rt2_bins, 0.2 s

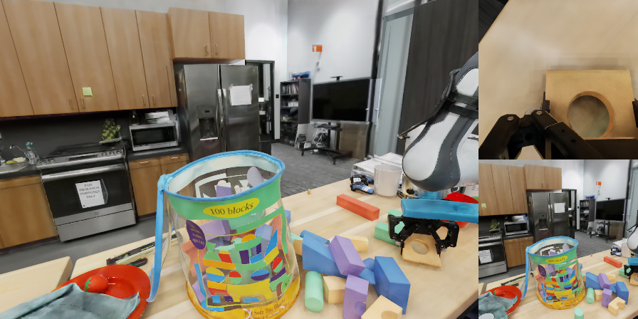R 267 -89 11, -9 6 -99, 86 51 -4, 70. Camera 113 556 437, 80 -53 -27, -57 -82 -7

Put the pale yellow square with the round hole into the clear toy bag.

0 125 129 153 128 128 128 170
